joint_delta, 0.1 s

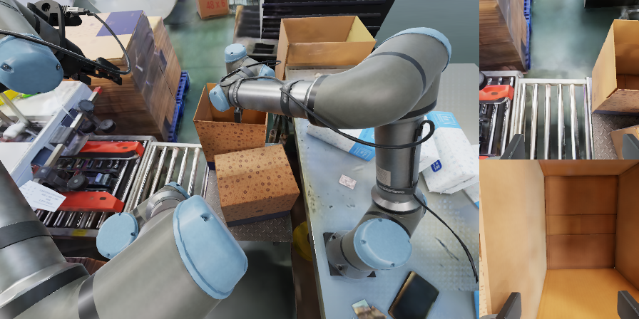R joints -44 -121 -85 -66 90 -39, 556 38 428, 1 0 -100, 100 -9 1, 87. L joints -45 -53 -110 -85 71 41, 373 405 760, 50 0 -86, -1 -100 -1, 87. Camera -106 -8 1102, 54 5 -84, 3 -100 -4

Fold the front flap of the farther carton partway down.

R537539416547502537501 L500500500500500500501
